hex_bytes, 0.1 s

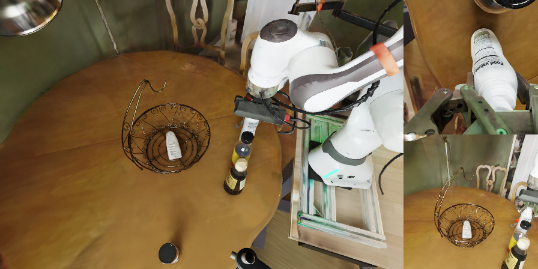R 179 561 435, 7 99 11, -95 3 31, 51. Camera 732, 0 84 54, 100 0 0

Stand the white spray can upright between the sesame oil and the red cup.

7FF802813800800800E01
